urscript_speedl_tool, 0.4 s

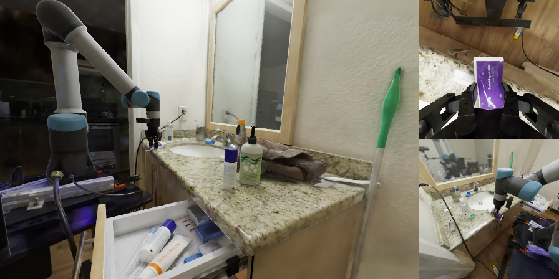R -319 195 984, 1 100 0, -80 0 60, 37. Camera 217, 1 15 99, 100 -4 0

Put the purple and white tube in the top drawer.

speedl(in_tool([0.005, -0.006, -0.044, -0.01, 0.02, 0.03]), a=5)
rq_move(255)
